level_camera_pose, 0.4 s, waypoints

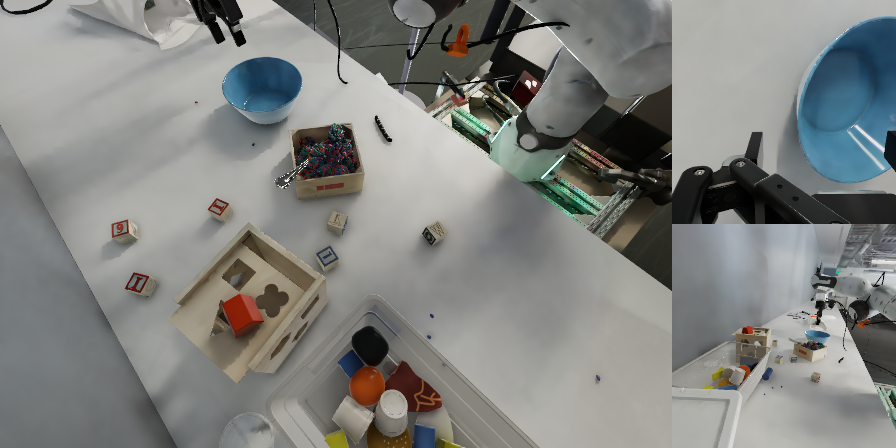R -221 428 646, 26 93 -25, 68 -36 -64, 88. Camera 542, 1 89 45, 100 -1 0
R445607412526593475568464436088

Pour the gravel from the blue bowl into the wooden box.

R445607411526593474568464437088
